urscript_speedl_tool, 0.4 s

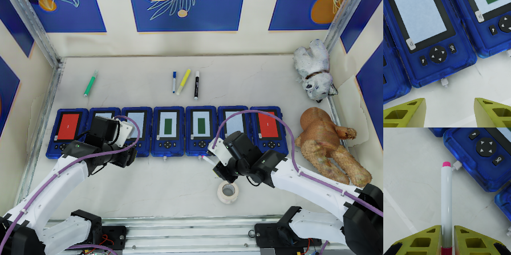R 84 881 362, -45 83 32, 63 3 78, 10. L -225 857 407, 19 87 45, 92 0 -38, 42. Camera 970, -1 87 50, 100 1 0

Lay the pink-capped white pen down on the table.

speedl(in_tool([0.065, -0.142, 0.162, 0.11, 0.09, -0.20]), a=5) # right
rq_move(255) # right
speedl(in_tool([0.000, 0.000, 0.000, 0.00, 0.00, 0.00]), a=5) # left
rq_move(141) # left
